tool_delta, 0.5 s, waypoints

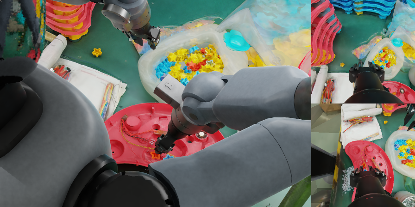R 12 1083 599, -29 94 15, 58 4 82, 27. L -20 1033 870, 14 94 31, 91 0 -40, 33. Camera 1126, 0 83 56, 100 0 0

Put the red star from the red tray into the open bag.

R497489503499500506501 L489436500502500494501
